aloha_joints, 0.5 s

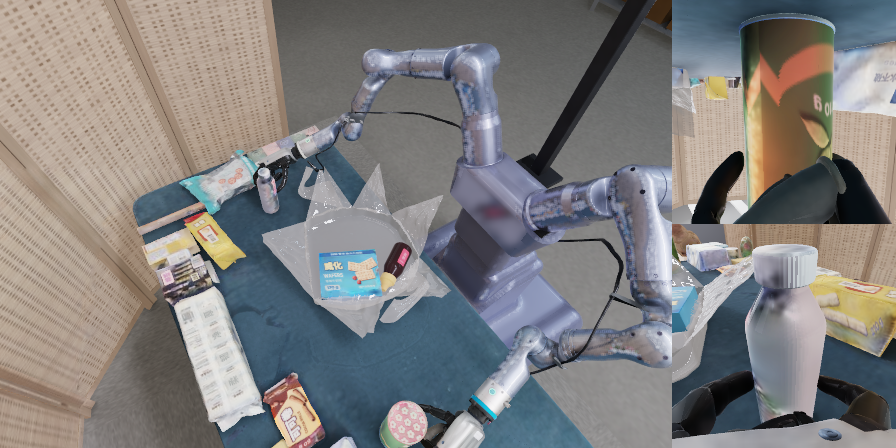R joints 22 -83 15 -58 -61 41 65, 475 -443 82, 58 77 -26, 80 -60 0, 48, tips -16 95 120, -36 136 139, -36 84 91, -54 79 83, -68 78 71. L joints -27 -92 -22 -80 44 63 -18, 480 307 101, 65 -74 -17, 75 66 -1, 67, tips 19 87 129, 32 145 143, 30 73 86, 44 80 72, 60 82 59. Camera 666 343 1007, -27 -51 -82, -88 48 0
[-0.475, -1.607, -0.383, -1.393, 0.765, 1.099, -0.317, 0.70, 0.019, 0.087, 0.129, 0.032, 0.145, 0.143, 0.030, 0.073, 0.086, 0.044, 0.080, 0.072, 0.060, 0.082, 0.059, 0.385, -1.454, 0.266, -1.008, -1.059, 0.713, 1.139, 0.51, -0.016, 0.095, 0.120, -0.036, 0.136, 0.139, -0.036, 0.084, 0.091, -0.054, 0.079, 0.083, -0.068, 0.078, 0.071]

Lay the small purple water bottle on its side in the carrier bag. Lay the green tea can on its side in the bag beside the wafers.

[-0.468, -1.446, -0.343, -1.561, 0.948, 1.157, -0.261, 0.24, 0.019, 0.087, 0.129, 0.032, 0.145, 0.143, 0.030, 0.073, 0.086, 0.044, 0.080, 0.072, 0.060, 0.082, 0.059, 0.357, -1.104, 0.248, -1.395, -1.147, 0.855, 0.896, 0.00, -0.016, 0.095, 0.121, -0.036, 0.136, 0.139, -0.036, 0.084, 0.091, -0.054, 0.079, 0.083, -0.068, 0.078, 0.071]
